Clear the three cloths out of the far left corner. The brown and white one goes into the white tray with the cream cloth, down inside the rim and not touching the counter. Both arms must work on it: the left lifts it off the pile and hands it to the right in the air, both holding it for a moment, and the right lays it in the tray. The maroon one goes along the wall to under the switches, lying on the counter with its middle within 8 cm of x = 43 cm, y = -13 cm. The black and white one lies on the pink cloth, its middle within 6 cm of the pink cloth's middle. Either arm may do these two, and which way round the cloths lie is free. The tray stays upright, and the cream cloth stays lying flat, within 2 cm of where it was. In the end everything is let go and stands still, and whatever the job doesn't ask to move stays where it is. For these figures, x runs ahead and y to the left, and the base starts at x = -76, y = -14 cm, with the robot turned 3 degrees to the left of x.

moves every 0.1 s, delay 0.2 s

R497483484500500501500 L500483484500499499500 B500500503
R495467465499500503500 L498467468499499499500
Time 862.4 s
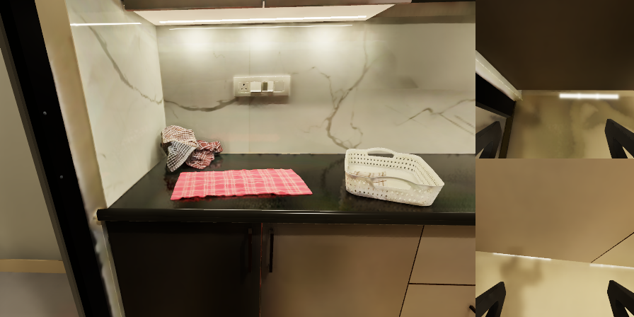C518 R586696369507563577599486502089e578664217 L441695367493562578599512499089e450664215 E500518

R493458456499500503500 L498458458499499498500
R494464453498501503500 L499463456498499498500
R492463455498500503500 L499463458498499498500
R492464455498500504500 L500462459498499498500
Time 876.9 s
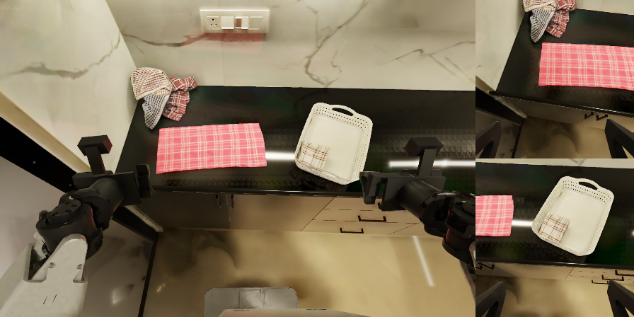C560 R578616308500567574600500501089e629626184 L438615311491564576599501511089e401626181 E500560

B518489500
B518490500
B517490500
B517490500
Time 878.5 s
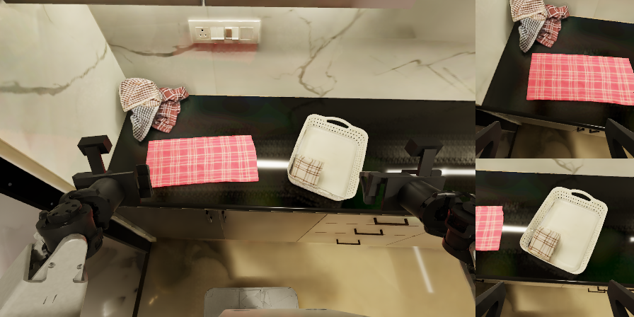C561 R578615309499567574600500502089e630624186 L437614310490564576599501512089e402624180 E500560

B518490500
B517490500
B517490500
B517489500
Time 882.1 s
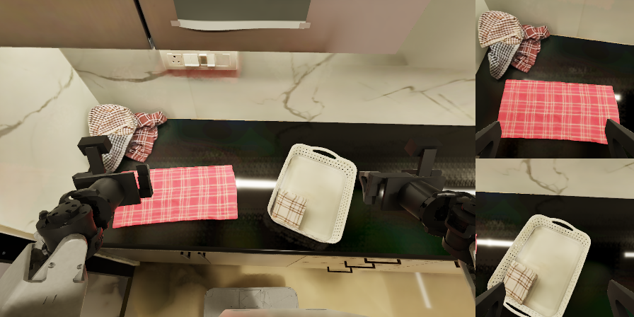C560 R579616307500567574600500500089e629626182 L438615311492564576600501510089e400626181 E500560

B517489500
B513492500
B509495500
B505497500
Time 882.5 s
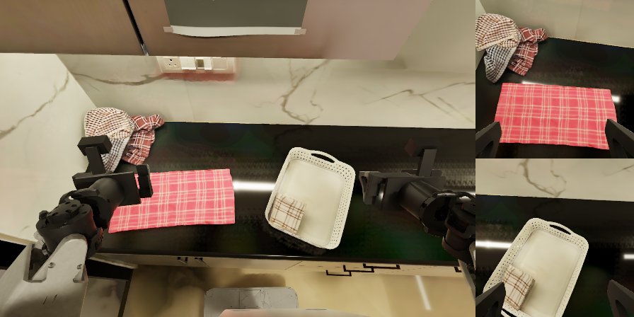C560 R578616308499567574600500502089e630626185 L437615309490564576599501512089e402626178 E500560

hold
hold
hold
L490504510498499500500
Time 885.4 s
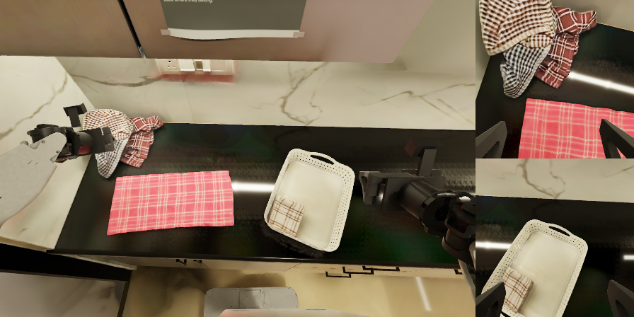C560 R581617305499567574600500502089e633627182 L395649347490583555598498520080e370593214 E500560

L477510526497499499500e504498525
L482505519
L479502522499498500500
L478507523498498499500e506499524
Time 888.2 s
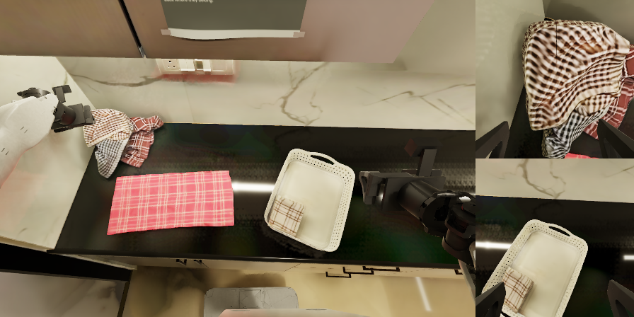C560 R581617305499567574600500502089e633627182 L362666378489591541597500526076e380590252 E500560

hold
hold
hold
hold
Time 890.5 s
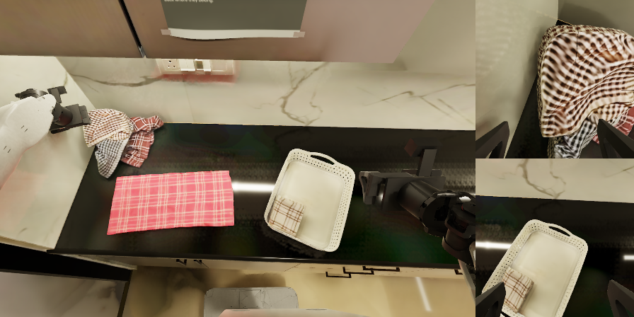C560 R581617305499567574600500502089e633627182 L359668379486591540595501531075e382591255 E500560

L498526507499495500500e516505518
L505516504
L503509504
L496509500
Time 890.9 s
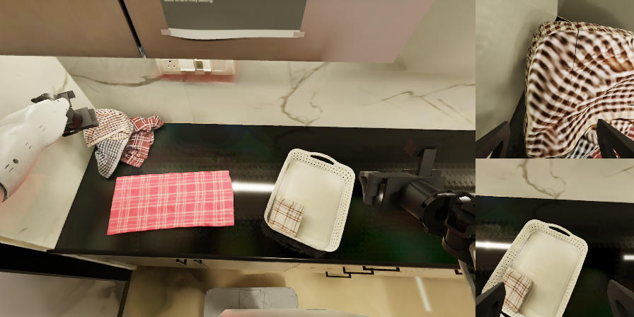C560 R581617305499567574600500502089e633627182 L360678382485591539593500536075e387594260 E500560

L498508501
L501507501
L504505502
L504503501
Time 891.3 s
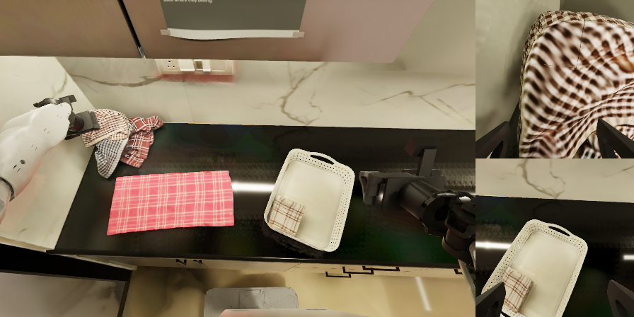C560 R581617305499567574600500502089e633627182 L358681382484591539593500538075e389595262 E500560

L504500501
L502501501500500500460e499494502
L501502501500500500460e500495504
L500499502500500500460
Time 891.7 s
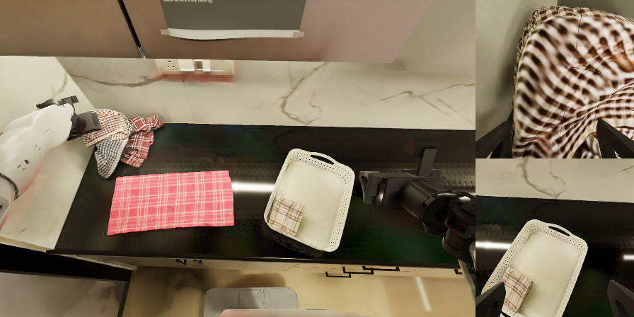C560 R581617305499567574600500502089e633627182 L359683382485591539593500537068e390596262 E500560

L501499501500500500460
L503502499499501500464
L503501499499501500464
L502500499500500500464
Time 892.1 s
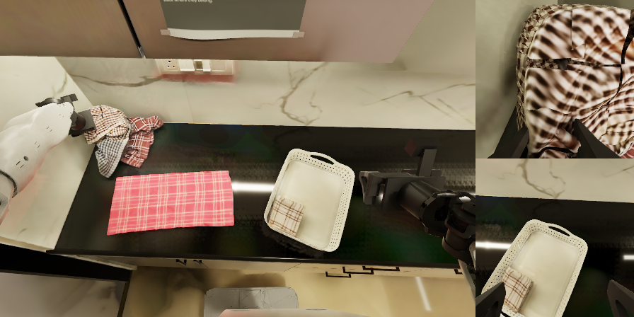C560 R581617305499567574600500502089e633627182 L358682384484590540593499538036e390594263 E500560

hold
L500502499
L500503501
L500503502
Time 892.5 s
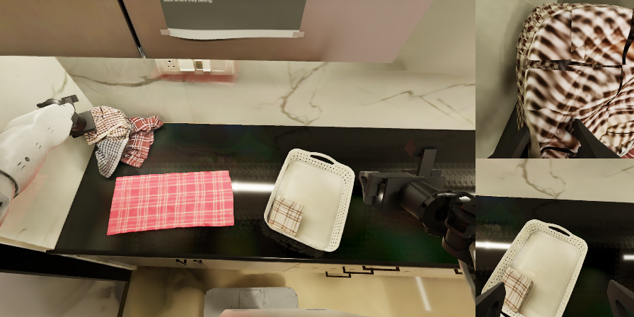C560 R581617305499567574600500502089e633627182 L358682383484590540593500537036e390595264 E500560

L500500500
L500500500
hold
hold
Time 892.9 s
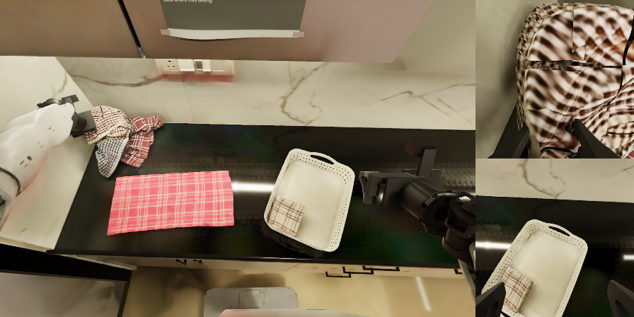C560 R581617305499567574600500502089e633627182 L358683384484590540593499538036e391595264 E500560

hold
hold
hold
hold
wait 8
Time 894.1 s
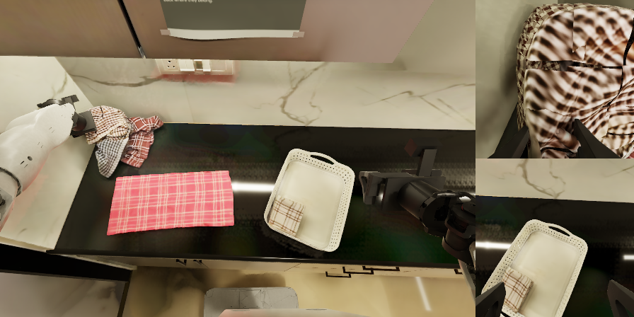C560 R581617305499567574600500502089e633627182 L358683384484590540593500538036e391595264 E500560

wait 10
L501485497
L502471495
Re506494501 L506461493502501498490
Re506494501 L499454494504501499490
Re506494501 L494464494503501500490
R501498500 L500465495505503498490
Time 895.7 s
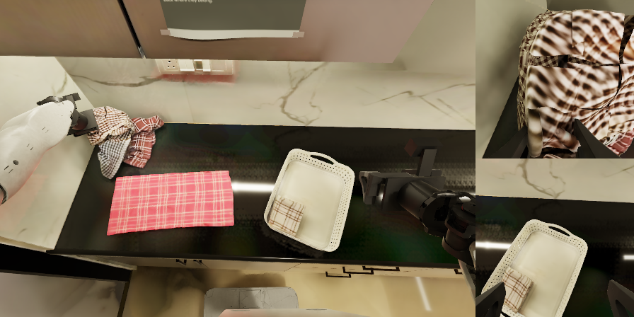C560 R581617305499567574600500502089e633627182 L363677381487591540593498536036e385593258 E500560

L507462495507504497490
L514458495509505496490
L511461491509505497490
L513463491509505496490
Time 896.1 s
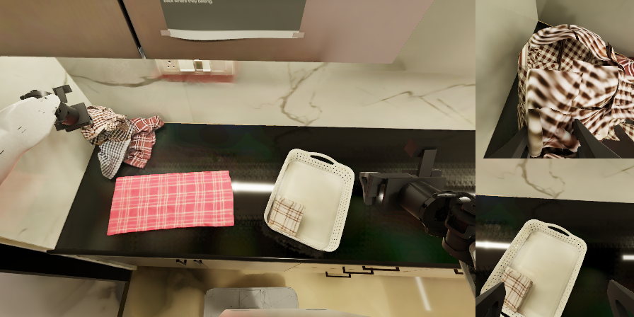C560 R581618305499567574600499502089e634626182 L367664379492588546595493530036e377587250 E500560

L511469492507504497490
L519476494508504497490
L527480495509505496490
R500498500 L531485494507505496490
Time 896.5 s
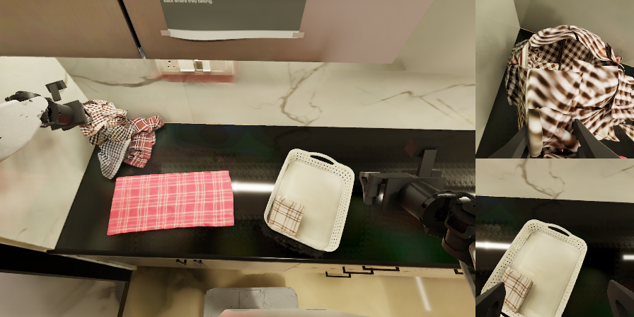C560 R581618305499567574600499502089e634626182 L373654374499584555596486523036e370581240 E500560

R500498500 L529489494507504497490
L530489496508505496490
R500498500 L532490496508505496490
R499498500 L515491498505502498490
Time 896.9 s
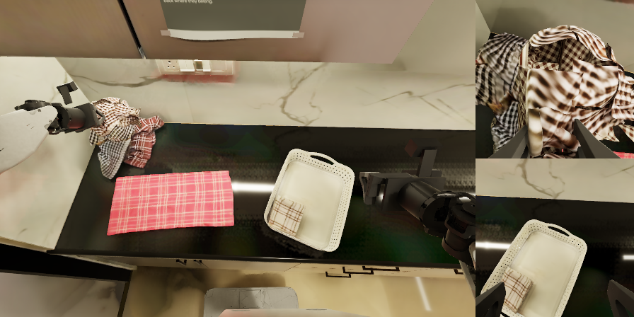C560 R581618305499567574600499502089e634626182 L387652372509578562597478513036e368580235 E500560

R489500507501496502500 L518491498505503498490
R479502513503493503500 L526490498507504497490
R475502517504492503500e531482528 L531490497509504497490
R488498512503496501500e536477526 L521492498505503498490
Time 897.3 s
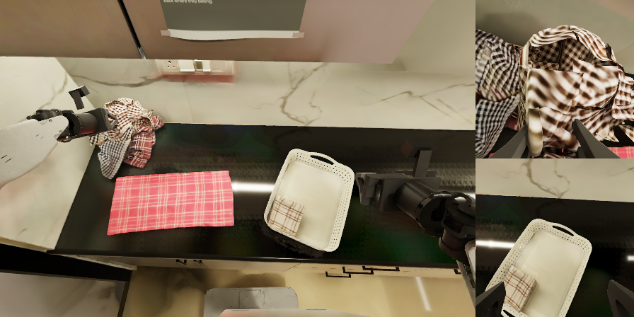C560 R577619306494567574600502506089e636625183 L398652370516573567596473507035e367580233 E500560

R486498513503494500500e533478528 L520493497505503498490
R481500515503492500500 L527490498507504497490
R476501517504491502500 L533490496508505496490
R487498512503495502500e512491521 L522490499505504497490
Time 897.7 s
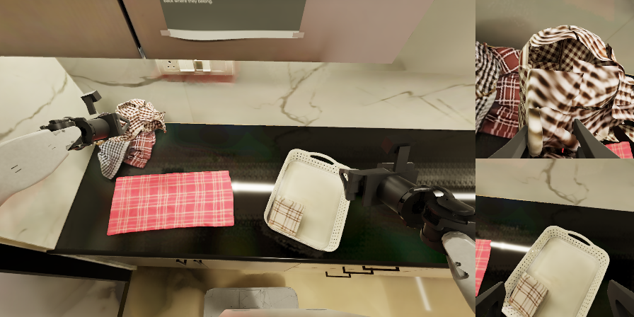C560 R570621311486564576599504515089e645619192 L409652367522567571595469500035e367580231 E500560

R487498512502496501500e513490523 L519493498505503498490
R483499515503493501500 L526492498507503497490
R476499519505491503500 L534491497509505496490
R488498513503496501500 L526492498505504497490
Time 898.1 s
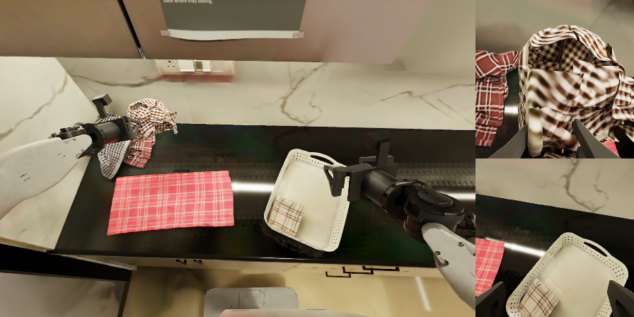C560 R561622315476561576597507525089e649617200 L419651366528561574594466492035e367581230 E500560

R486499512502496501500e504497520 L523493498505503497490
R479499515503493502500e504496525 L528490498507504497490
R475499518504491503500 L533490498508505496490e505513498
R490495515504497501500 L522490500506503497490e504510498
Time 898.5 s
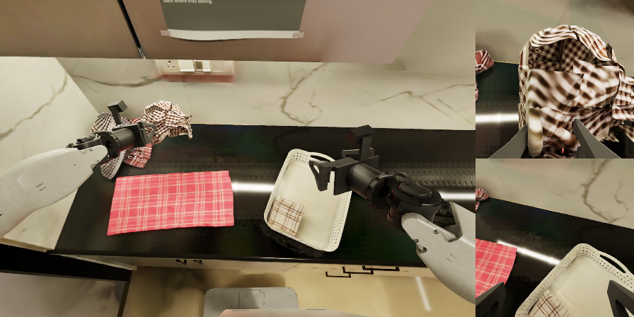C560 R553624319466557575593510534089e648618207 L431652363536554576591463483035e368584230 E500560

R488497513503496501500 L525496496505503497490
R479501514503493502500e498500521 L530498493506504497490
R472503515503491504500e496502524 L536491496508505495490
R488495516504496502500 L523490500505503497490
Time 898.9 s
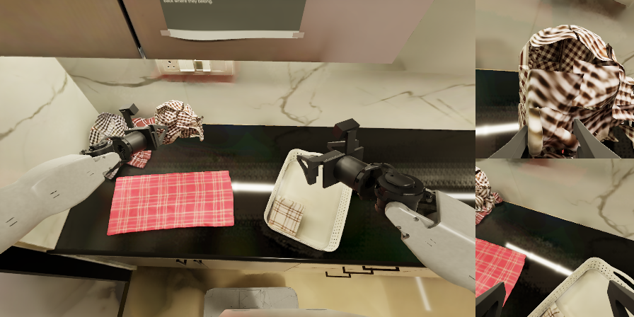C560 R546625324458554573590511543089e648618214 L442652361542547578589461476035e370589230 E500560

R488494516504497501500 L523491499505503497490
R479499515504494502500 L528490499508504496490
R471502514503491504500 L534490497509505496490
R485498513502495502500 L523493498505503497490
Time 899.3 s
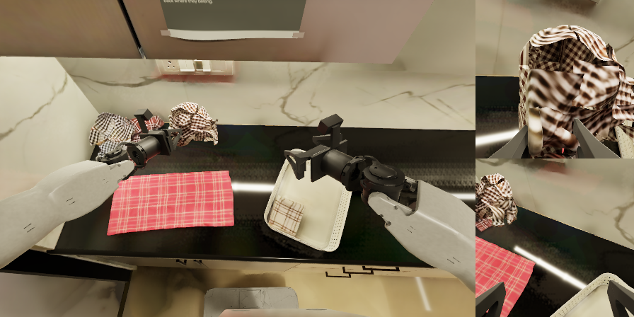C560 R538627329450549571585511551089e646619220 L453651359548539578585459468035e373593230 E500560

R487496514503496502500 L525492498505504496490
R480499515504494502500 L529490499507504496490
R476501516503492503500 L531490498508504497490e512518501
R483498512502495502500 L523491499505503497490e510514500
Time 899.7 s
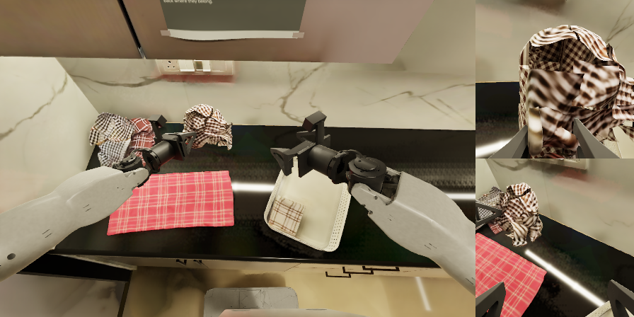C560 R530628333442545568579513560089e642622226 L465652356555531578581458459035e376598231 E500560

R488496511503497501500 L520494497504503496490
R488497510503497501500 L517495498504502497490
R487499509502496502500 L513491502505501498490
R489498507501497502500 L511490503504501499490
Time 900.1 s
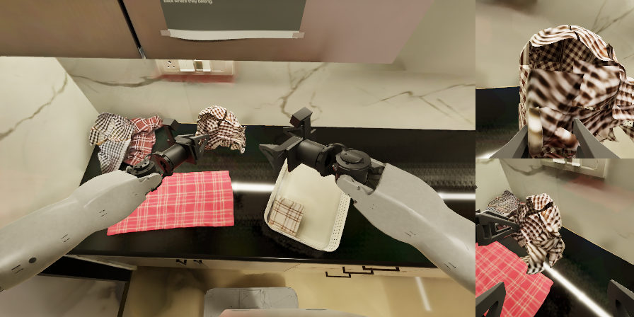C560 R523629338436541564574513566089e639623231 L475652354560525576577458453035e380604232 E500560

R491497506501498501500 L510490503504501498490
R493497505501498501500 L507490503504501498490
R493497504501498501500 L505490503503501499490
R494498504501498500500 L504492503
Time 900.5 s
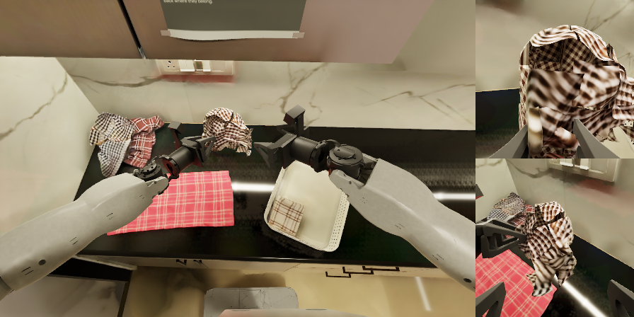C560 R519630340432539562571514569089e637624234 L480652353562521576575458450035e382606232 E500560

R493498504501498501500 L505492503503501499490
R493497505502498501500 L506491504503501499490
R496497503 L502491505503500499490
R498497501 L499490505
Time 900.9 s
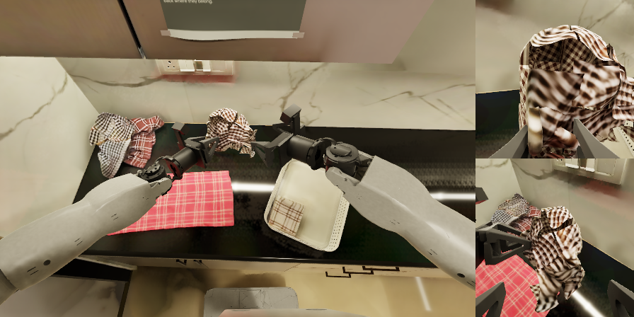C560 R517630341430538560569514571089e636624236 L483652352564519575574458448035e383607232 E500560

R499496501 L497490505
R499496501 L497491505
R499496501 L496491505
R499497500 L496491505
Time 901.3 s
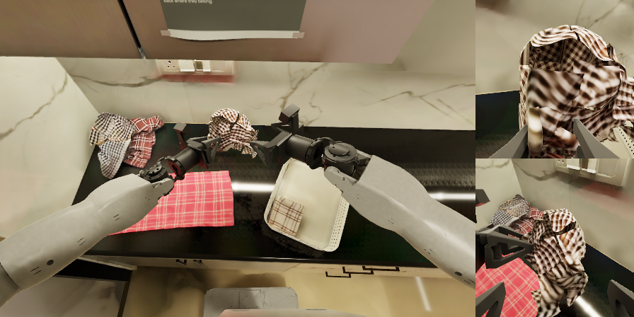C560 R517631341430538560568513572089e635625237 L484652352564518575574458447035e383608233 E500560

R500498500 L498493504
R500498500 L499494503
R499498500 L499495502
L499496501
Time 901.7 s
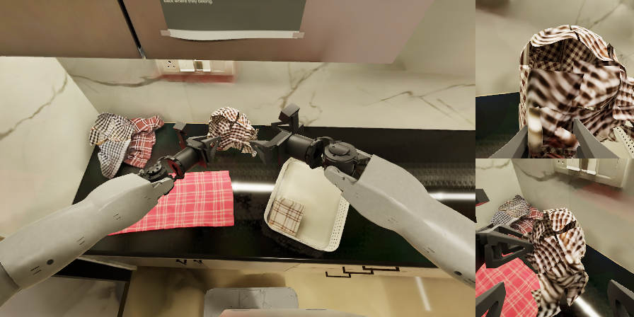C560 R517630342430537560568513572089e635625237 L484651353564517575574458447035e383608233 E500560

L499497501
L500498501
L500498500
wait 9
L500498500
hold
hold
R501502500496502506500
R500505499492503513500
R501508498490503516500
R500514496490503515500
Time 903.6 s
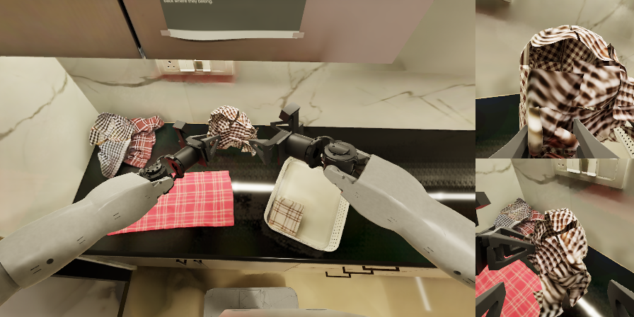C560 R516629342428535560568519571089e634625236 L484650353564517575574458447035e383608233 E500560

R500513496490503515500
R500511497490504515500
R501509499491504515500
R500510498490503516500
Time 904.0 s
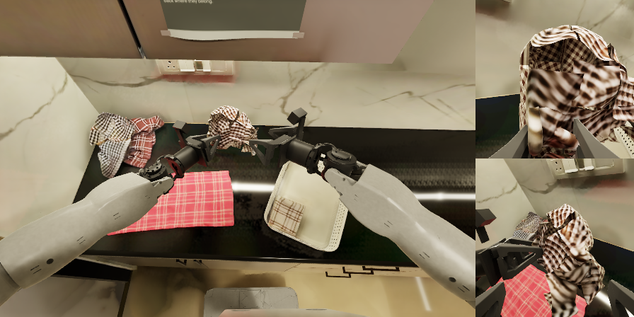C560 R516634342424527559564543564089e631630229 L484650353564517575574458447035e383608233 E500560

R500511497490503516500e482512480
R501511498491504515500e481512480
R499511497490504516500
R498511496490503516500
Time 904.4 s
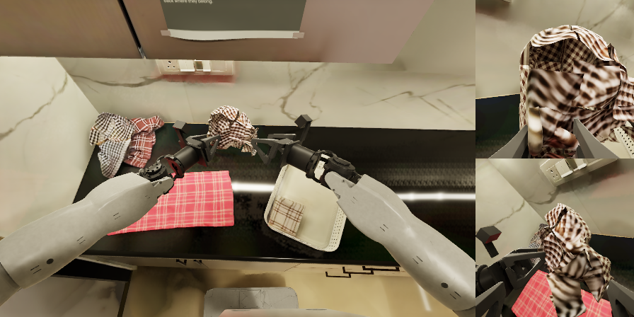C560 R517637342422517560555564554089e625635223 L484650353564517575574458447035e383608233 E500560

R499510497490503515500
R502509499490504515500
R501508500491504516500
R499509499491503516500
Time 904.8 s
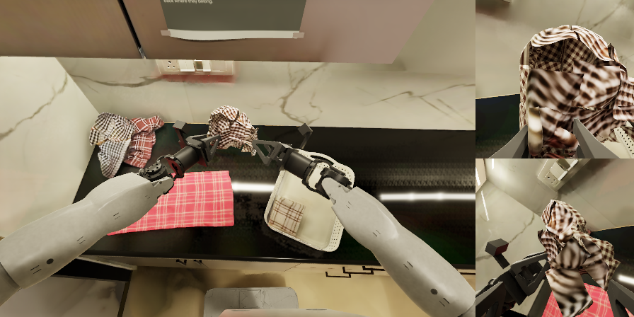C560 R516641341422508562541581541089e619639217 L484650353564517575574458447035e383608233 E500560

R491508505493502511500
R485505512496502506500e473509504
R480500518498501503500e472508513
R478495518
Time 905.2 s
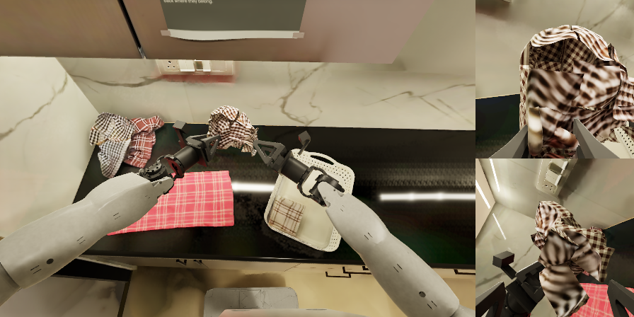C560 R515645342423501564527592530089e612642213 L484650353564517575574458447035e383608233 E500560

R481493516
R489496509
R492499507
R492500507
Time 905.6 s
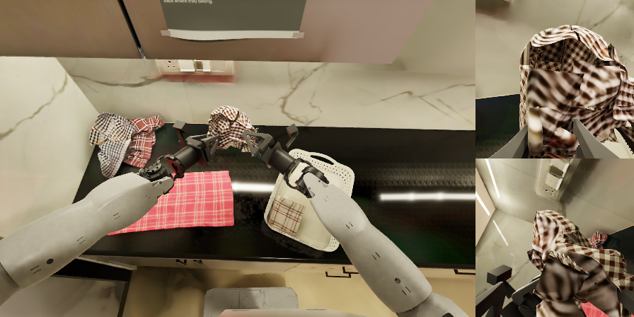C560 R507644349424499565525592529089e603645219 L484650353564517575574458447035e383608233 E500560

R491501507
R490498505
R493497505
R494498504
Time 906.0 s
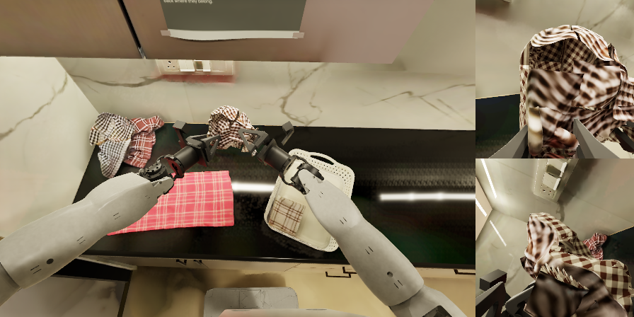C560 R504645351424500565525592529089e600645221 L484650353564517575574458447035e383608233 E500560

R494499504
R493499504
R495499502
R498499500500499499460
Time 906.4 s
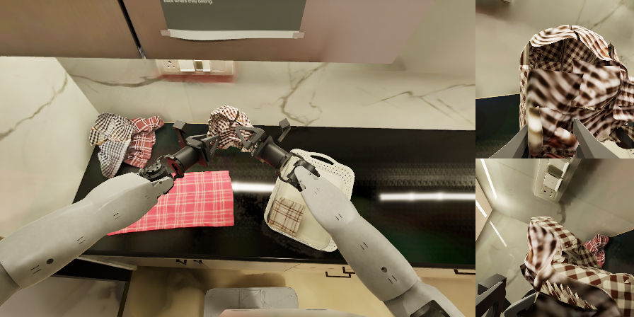C560 R502644353424500565525592529089e598646223 L484650353564517575574458447035e383608233 E500560

R499500499500499499460
R499500499499499500460
R500501500499500499460 L501498500
R501502500499500499460 L503497499
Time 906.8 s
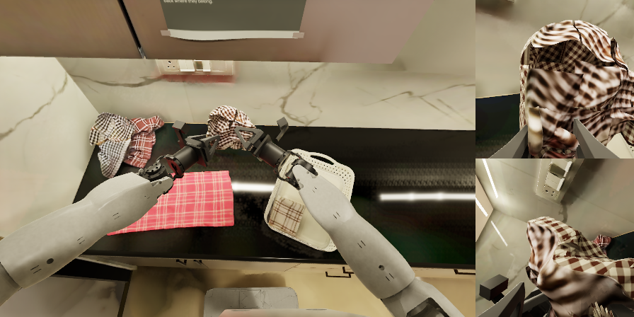C560 R501644354424499565524592530050e597646224 L483651354563518576574459447035e383608233 E500560

R501501500499500499460 L503496499
R500501499499500499460 L502496499
R500501499499500499460 L502496500
L502496500
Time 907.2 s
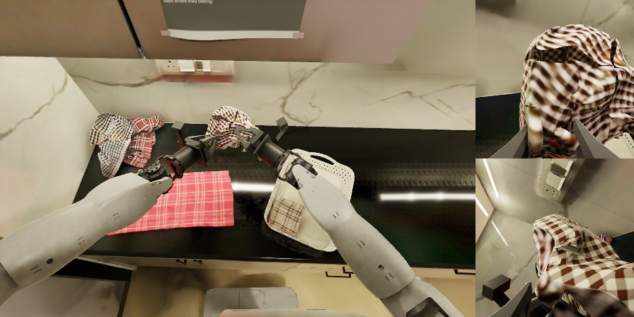C560 R501643354424499565525592530042e597646225 L482651354563518576575459448035e383608233 E500560

L502497500
L501497500
L501497500
L500497500
L500497500
L501498500
L501498500
L500498500
L500498500
L500498500
L500498500
L500498500
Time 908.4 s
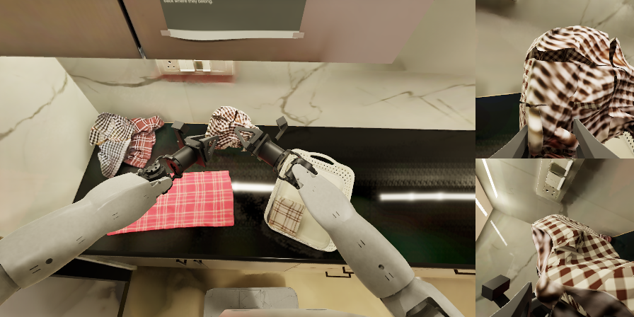C560 R500643354424500565525592530042e597646225 L482651354563518576575459448035e383607233 E500560

L500498500
L500498500
L500498500
L500498500
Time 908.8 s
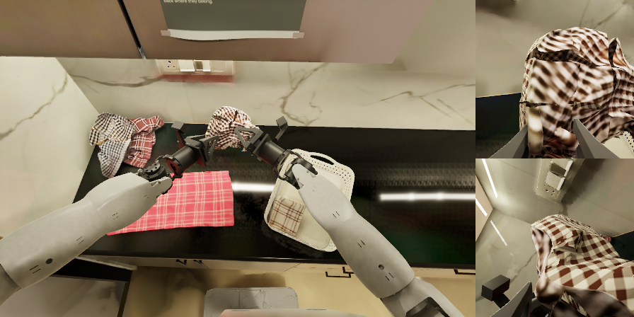C560 R501643354424500565525592530042e597646225 L482651354563518576575459448035e383607233 E500560

L500498500
L500498500
L500498500
R500498500
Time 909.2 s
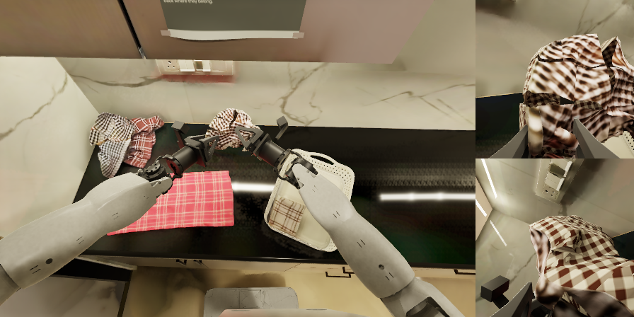C560 R501643354424500565525592530042e597646225 L482651354563518575574459447035e383607233 E500560

R500498500
hold
hold
R500498500
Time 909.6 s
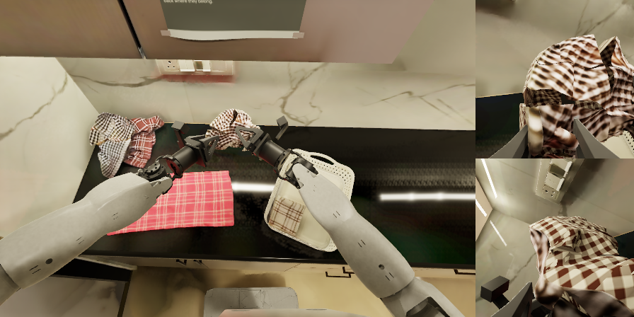C560 R501643354424500565525592530041e597646225 L482651354563518575574459447035e383607233 E500560

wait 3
L499498501500500500517
L500498500500500500517
L500499500500500500515
R498494499501499502462 L498501501
R498493499501499502462 L497503501
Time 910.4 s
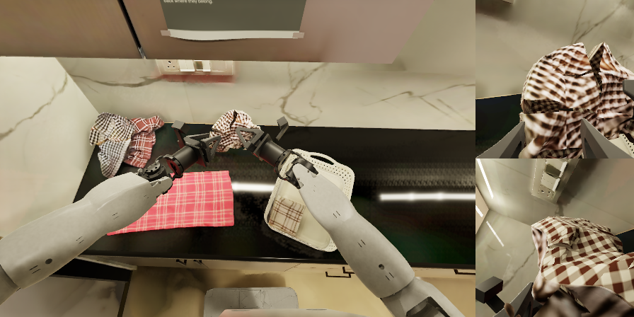C560 R501645355425502566527592528039e597646225 L483650353564517575574459446048e383607233 E500560

R498494500501499501463 L498503501
R499495500 L499502500
R499496500 L489498489
R499498500 L479495479
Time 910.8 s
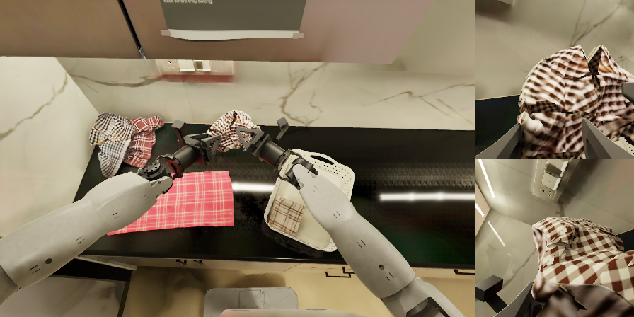C560 R501644354424501565526592529038e597646225 L483650354564517575574459446050e382607232 E500560

R499498500 L470493474
R512499491498502495490 L462501483496497504500
R525499482497504489490 L460504495493495505500
R528498477498503489490 L463502502493495505500
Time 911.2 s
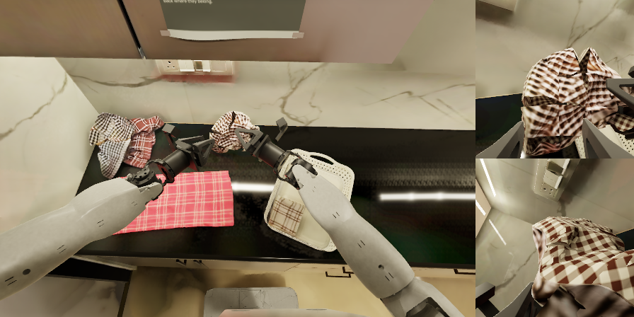C560 R501645354424502565527592528038e598646224 L477647347564516575574459446050e377601228 E500560

R529504482498502489490 L463501507493495506500
R530506488497503489490 L462504510492495506500
R531506490497503489490 L462503513492495506500e494488496
R520500493499502494490 L474501509495496505500e497493496
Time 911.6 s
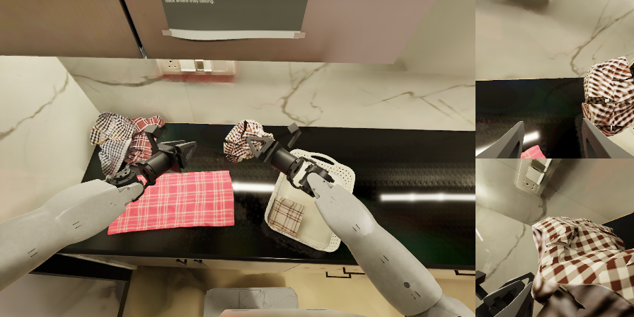C560 R512647347428517568542588523038e607644217 L463650347558529576579458456050e372594224 E500560

R521503495499502493490e510495490 L473503508495495504500
R527507495498503490490e511494489 L469511505491495505500
R531508493497503489490 L463508509491495506500
R521505495498502493490 L471503508495496505500
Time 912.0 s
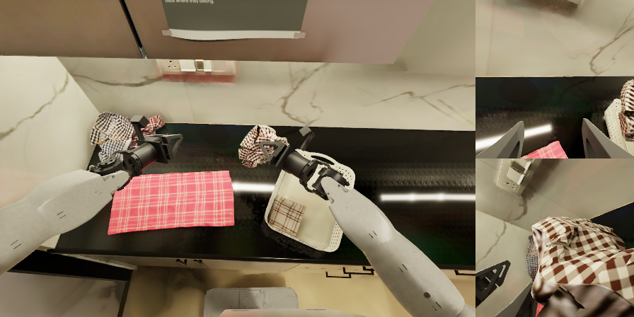C560 R521649344434527570554582519038e614641214 L452650352551538577584459464050e370591224 E500560

R522504496498502493490 L471498511495496505500
R526506495498502491490 L467502511493495505500
R531507494498503489490 L463502512492494505500
R525506497498502492490 L472501509495496504500
